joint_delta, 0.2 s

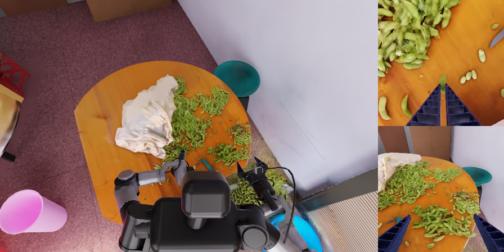R joints 41 -55 -8 -135 -21 2 -64, 346 -313 224, 93 27 -25, 28 -96 1, 103. L joints -50 33 -63 -111 32 90 14, 340 53 45, 35 -3 -94, -9 -100 0, 9. Camera -81 44 1408, 48 -3 -88, -1 -100 2

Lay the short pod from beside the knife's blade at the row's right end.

L527523491445485520471498
